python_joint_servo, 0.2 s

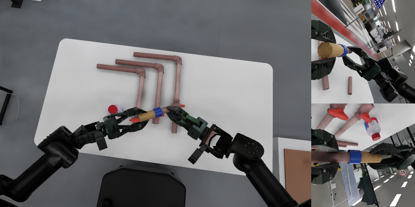R joints -54 -57 82 -85 16 -33 -14, 501 -77 194, 46 88 -14, 35 -4 94, 25. L joints -14 46 -35 -110 11 -4 -26, 459 10 211, 44 -87 -20, -82 -31 -48, 32. Camera 358 -42 964, 20 3 -98, 14 -99 0
right.servo_j([-0.949, -0.989, 1.430, -1.486, 0.286, -0.579, -0.240])
right.gripper.move(0.025)
left.servo_j([-0.247, 0.802, -0.614, -1.921, 0.184, -0.072, -0.460])
left.gripper.move(0.032)

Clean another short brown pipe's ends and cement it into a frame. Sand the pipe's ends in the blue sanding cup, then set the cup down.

right.servo_j([-0.949, -0.985, 1.432, -1.479, 0.286, -0.591, -0.241])
right.gripper.move(0.000)
left.servo_j([-0.203, 0.765, -0.525, -1.994, 0.594, 0.230, -0.467])
left.gripper.move(0.000)
